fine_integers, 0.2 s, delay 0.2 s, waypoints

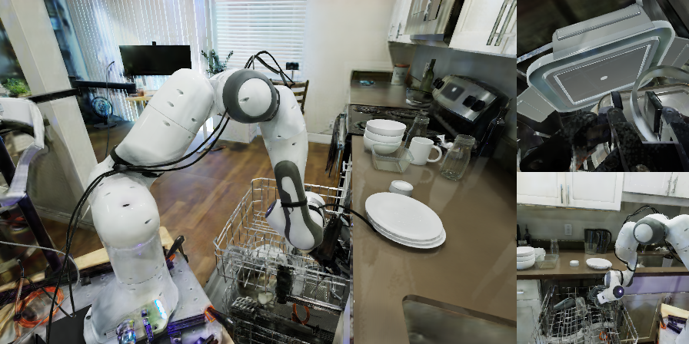R 560 -221 -209, 52 -58 -63, -85 -40 -34, 24. Camera -25 -506 484, 52 71 -48, 81 -59 2
56021,-22057,-20890,21573,-16156,12632,2426

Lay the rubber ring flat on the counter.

56164,-22554,-21382,21609,-16098,12510,2390
